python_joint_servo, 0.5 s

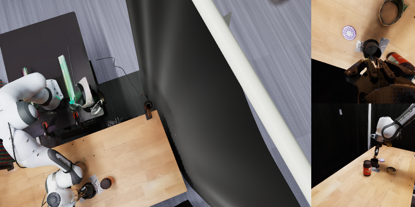R joints 11 31 -2 -107 6 147 -26, 667 102 104, 13 5 -99, -48 88 -2, 18. Camera 543 613 1545, -20 6 -98, 29 96 0
arm.servo_j([0.188, 0.541, -0.043, -1.869, 0.102, 2.571, -0.446])
arm.gripper.move(0.018)

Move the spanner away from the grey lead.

arm.servo_j([0.165, 0.545, -0.015, -1.853, 0.130, 2.566, -0.489])
arm.gripper.move(0.000)
